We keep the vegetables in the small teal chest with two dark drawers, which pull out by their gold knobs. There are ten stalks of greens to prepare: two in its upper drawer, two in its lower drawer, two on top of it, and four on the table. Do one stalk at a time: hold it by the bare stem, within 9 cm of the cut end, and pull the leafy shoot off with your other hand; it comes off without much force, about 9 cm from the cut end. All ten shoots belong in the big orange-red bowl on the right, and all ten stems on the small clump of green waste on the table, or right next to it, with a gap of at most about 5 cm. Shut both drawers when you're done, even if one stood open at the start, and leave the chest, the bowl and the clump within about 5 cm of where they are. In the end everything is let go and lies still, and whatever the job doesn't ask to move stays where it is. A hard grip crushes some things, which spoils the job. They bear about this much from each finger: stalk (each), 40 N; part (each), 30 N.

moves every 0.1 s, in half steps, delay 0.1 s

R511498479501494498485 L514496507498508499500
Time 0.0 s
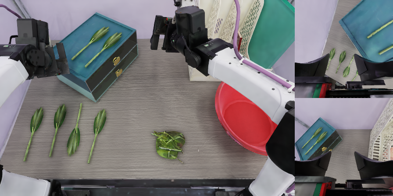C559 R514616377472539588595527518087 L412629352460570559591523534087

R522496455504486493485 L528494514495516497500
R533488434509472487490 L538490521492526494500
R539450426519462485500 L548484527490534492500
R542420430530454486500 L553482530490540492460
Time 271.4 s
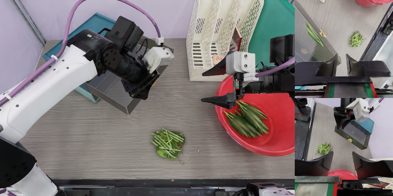C559 R537608320408533522510468594071 L498627329555582515541489410026

L472496594509460496500
L471502590509460496500
L473510591509460494500
L472518592511458493500
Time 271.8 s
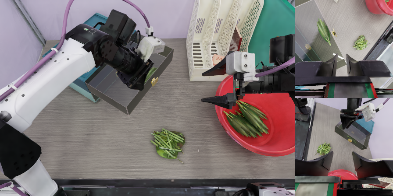C559 R537608320408533522510468594071 L495628337553582521553488416026

L477526580511460495500
L481536565509464496500
L486532549508472498500
L486532543508474498500
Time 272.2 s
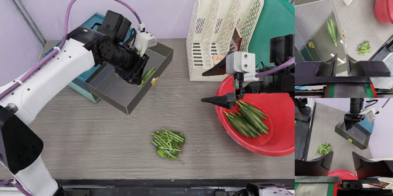C559 R537608320408533522510468594071 L492633344551581529564487424026

L486528541510474498500
L486524536510476498500
L486520534510476498500
L488510536512478497500
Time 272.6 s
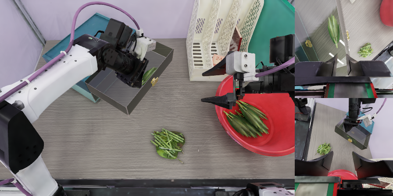C559 R537608320408533522510468594071 L492639345549582531569486429026

L488508534512478497500
L487504530512482497500
L488504528512482497500
L488504528512482497500
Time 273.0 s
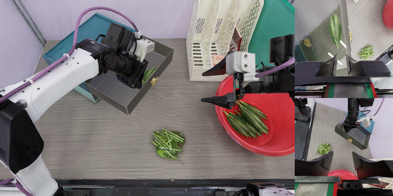C559 R537608320408533522510468594071 L492642346548582533572485432026

L488502528512480497500
L490496527512484497500
L490488527512486497500
L490486527514488499500
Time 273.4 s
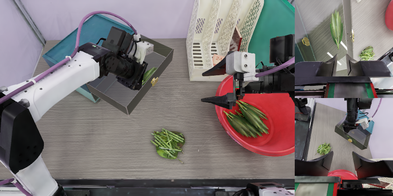C559 R537608320408533522510468594071 L492644347547582534574485435026

L490486525512488499500
L490486525512490499500
L489486523512490499500
L490488519510492499500
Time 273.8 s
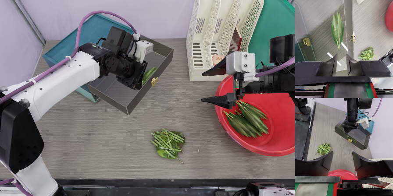C559 R537608320408533522510468594071 L492644348546581536575486436026

L491488515508492498500
L494484510506496499500
L496484507505498497500
L497486503
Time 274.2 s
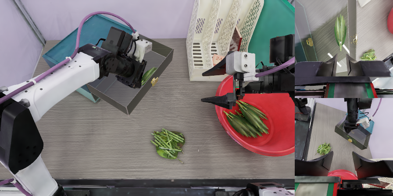C559 R537608320408533522510468594071 L491644349545580540577488438026

L500492500
hold
L501506496
L501508496
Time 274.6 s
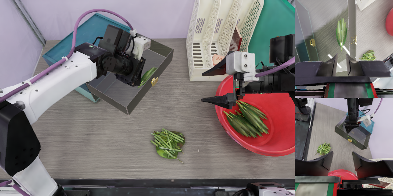C559 R537608320408533522510468594071 L490642350546579542577488438026

L501506496
L501504498
L501504498
L501504498
L501504498
L501504498
L501504498
L505518503
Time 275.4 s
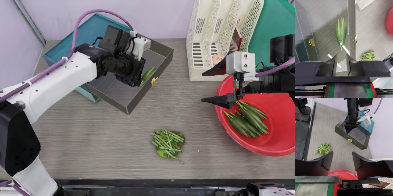C559 R537608320408533522510468594071 L490642350546579541577488438026

L510530506499498502500
L511542510
L514546513
L510544514
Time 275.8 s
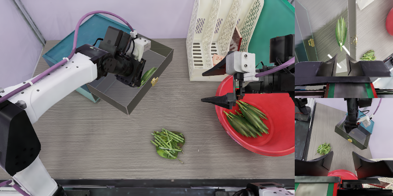C559 R537608320408533522510468594071 L491644350546579541577488438026

L509542512
L509538510
L509536512
L509532510
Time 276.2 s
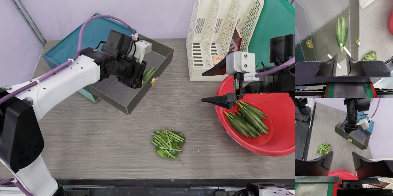C559 R537608320408533522510468594071 L491647351546579541577488438026

L508534508
L508534508
L508536506
L508532506
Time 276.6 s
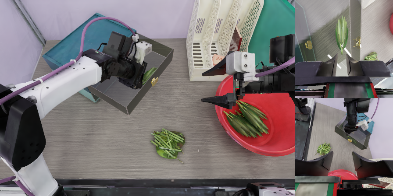C559 R537608320408533522510468594071 L492649352546578541577488438026

L505528505
L505524505499498502494
L505522505499498502494
L505522503499498502488
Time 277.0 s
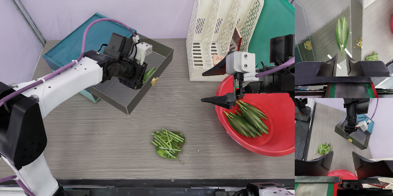C559 R537608320408533522510468594071 L492650352546578542577487438021

L502520501499498502490
L502514500499498502490
L504504499500498502493
L503504497
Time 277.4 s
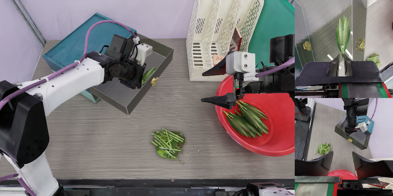C559 R537608320408533522510468594071 L492652353545579542578488439008

L501504496
L499504496
L499504496
L499504496
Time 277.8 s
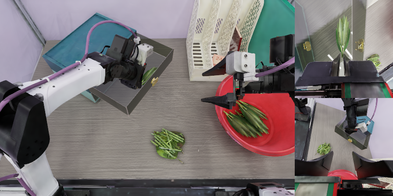C559 R537608320408533522510468594071 L493652353545579543578488439007

L499504496
L499504496
L499504496
L499504496
L499504496
L499504496
L499504496
L499504496
L499504496
L500504498
L500504498
L500504498
L500494498
L498482499
L496456499
L494430501
L495402503
L497378511
L496368516507502494500
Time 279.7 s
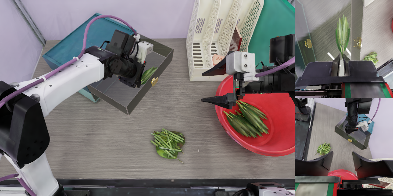C559 R537608320408533522510468594071 L492645352543581540579488439007

L495394512505502497500
R496500499 L489398507505504497500
R494502500 L489400505504506499500
R491504498 L487394507506508499500
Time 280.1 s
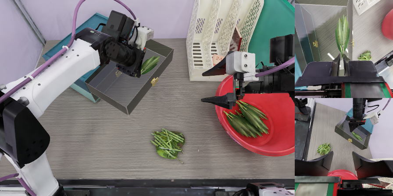C559 R537608320408533522511468594071 L492633353544581540578488439007

R487506497 L494392501515522500500
R482510494 L494398491521536503500
R482512492 L501420471524546506500
R483512496 L511430460526552506500
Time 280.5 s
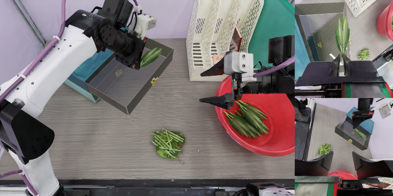C559 R535608319408533522511468594071 L493623353546580539573491432007

R485512498 L520444450530556505500
R485512498 L530444439533558502500
R485512498 L531446434537558501500
R485512498 L533438444542558496500
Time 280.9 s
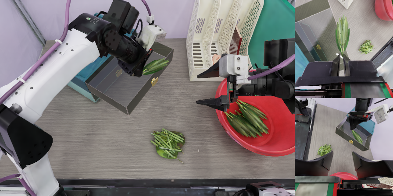C559 R533609318408533521511468594071 L495625344548583529554498416007

R485512500 L536436456546558493500
R485512500 L537440460545558491500
R487510499 L540442461545558491500
R487510499 L540444463543554489500
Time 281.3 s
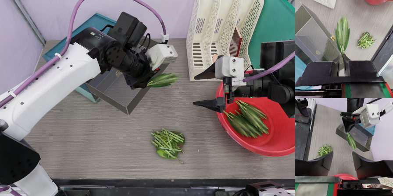C559 R531610318408533521511469594071 L499626334552582524529509405007

R492508500 L533440477538542488500
R492508500 L529438482536536487500
R494510500 L524436488532532486500
R491510498 L522438488530530486500
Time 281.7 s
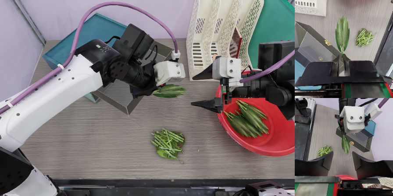C559 R530610318408533522511469594071 L504627327555581520508519402007

R493510498 L522438488527526485500
R494508500 L520440491525524485500
R494508500 L518440491523522484500
R494510500 L519440493523520484500
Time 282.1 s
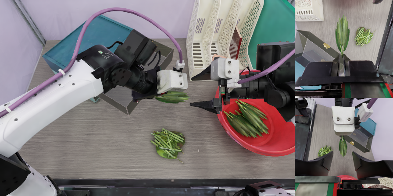C559 R529611318408533522511469594071 L505628324556581518498523403007

R493510498 L518440491523520484500
R493510498 L518440491521518484500
R496508499 L516438496520514483500
R496506499 L513436503518510483500
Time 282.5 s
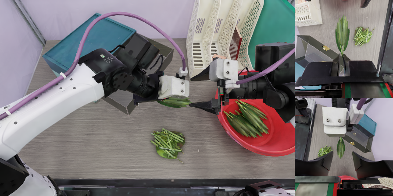C559 R529611317408533522511469594071 L507628322556581516491525404007

R496506501 L510436506516506483500
R498508500 L510436508516506482500
R498506500 L510436508514506482500
L510436506514506482500
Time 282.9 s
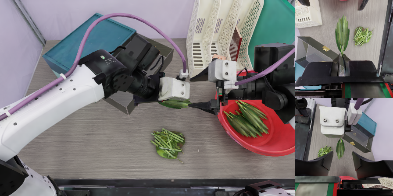C559 R528612317408533522511468594071 L507628322557581516489526404007

L508440506515504484500
L508452508511502487500
L507470511508500492500
L504488509
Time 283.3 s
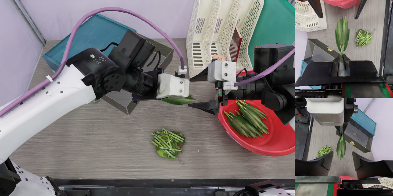C559 R528612318408533522511468594071 L508620322563575519489533406007

L501502506
L499506502
L500506500
L500506500
L500506500
L499506502
L499506502
L499506502
L500506500
L500506500
R493516504 L500506500
R488530509 L499506502
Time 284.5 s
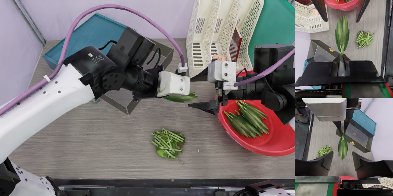C559 R528612317408533522511468594071 L508620322564575520489534407007

R485538514 L499506502
R486534520 L499506502
R489522523 L500504500
R491520523
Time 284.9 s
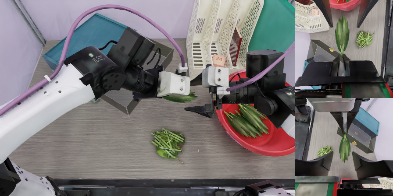C559 R526617317408534521510469595071 L508620322564575520489534407007

R491516523
R493518520
R494516518
R494516516
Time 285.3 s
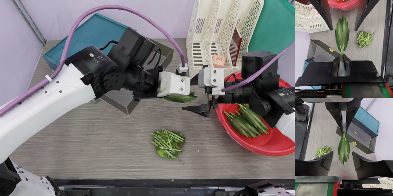C559 R525620319408533521510468594071 L508620322563575520489534406007

R494516516
R494518516
R495516514500500500494
R497512513500502500494
